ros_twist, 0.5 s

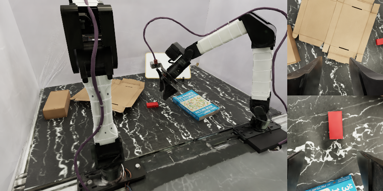R 319 -21 82, 14 68 -72, 97 -25 -5, 89. L 386 251 327, 68 -27 -68, -36 -93 1, 42. Camera -352 336 506, 80 -31 -51, -36 -93 0

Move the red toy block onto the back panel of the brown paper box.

right_twist: {linear: {x: -0.001, y: 0.000, z: 0.001}, angular: {x: 0.00, y: -0.01, z: 0.00}}
right_gripper: {position: 0.089}
left_twist: {linear: {x: 0.000, y: 0.001, z: -0.002}, angular: {x: 0.00, y: 0.01, z: 0.00}}
left_gripper: {position: 0.042}
